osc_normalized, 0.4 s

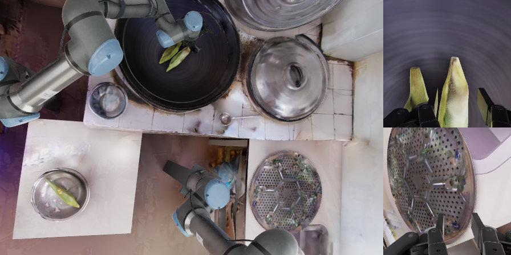R -99 -902 418, 65 -16 -74, -72 19 -67, 34. L 590 -79 258, 9 -17 -98, -21 -97 15, 49. Camera 3 2 1551, 17 -23 -96, 47 -83 28

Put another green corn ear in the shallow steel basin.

[0.000, 0.000, 0.000, 0.000, 0.000, 0.000, 0.21, 0.007, -0.015, -0.092, 0.000, 0.000, 0.000, -0.11]
